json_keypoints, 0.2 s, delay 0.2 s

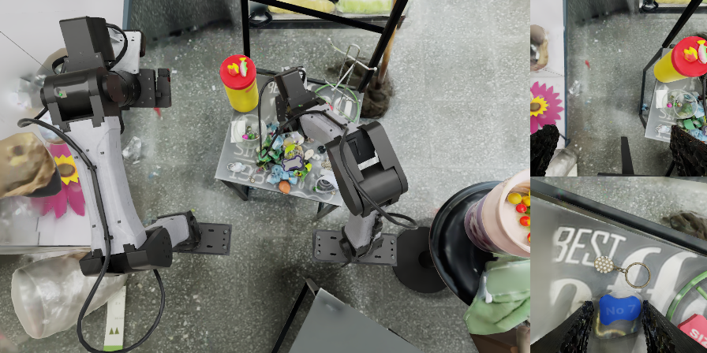R 382 -36 19, 51 9 -86, 18 -98 0, 43. L 273 261 318, 46 2 -89, 3 -100 -1, 94. Camera -30 -17 982, 20 4 -98, 6 -100 -3
{"right": {"points": [321.5, -47.2, 121.3, 376.8, -5.0, 18.5, 388.2, -67.4, 18.7]}, "left": {"points": [217.6, 258.2, 424.4, 275.1, 203.7, 317.7, 271.5, 317.6, 318.5]}}

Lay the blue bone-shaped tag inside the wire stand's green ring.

{"right": {"points": [321.5, -47.2, 121.3, 377.7, -10.1, 18.5, 387.3, -62.3, 18.6]}, "left": {"points": [217.6, 258.1, 424.5, 275.1, 203.6, 317.9, 271.4, 317.5, 318.6]}}
